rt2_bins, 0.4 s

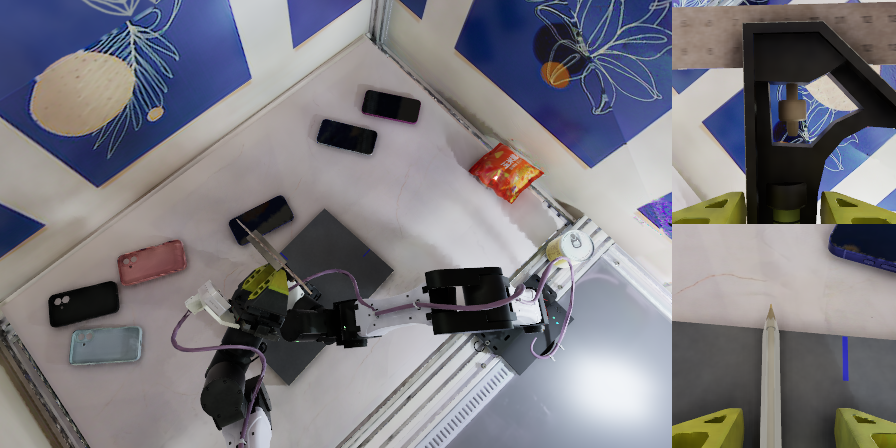R 394 60 31, 83 17 -53, 20 -98 0, 33. L 354 43 321, 34 -89 29, -64 0 77, 28. Camera 195 58 999, 22 -20 -96, -66 -75 0

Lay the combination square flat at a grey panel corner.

0 133 124 156 143 128 139 165 129 128 128 127 129 129 255
